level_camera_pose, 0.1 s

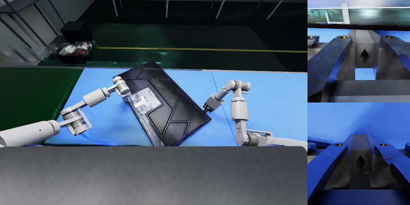R 450 822 403, 0 100 0, 68 0 -73, 0. L -258 819 501, -11 98 17, 52 20 -83, 0. Base. Camera 841, 0 86 51, 100 0 0
R612706351500600500568500427000 L435705375489598517552520417000 B500500500

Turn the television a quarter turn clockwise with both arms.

R612705350500600500568501426000 L435705376488598517552521417000
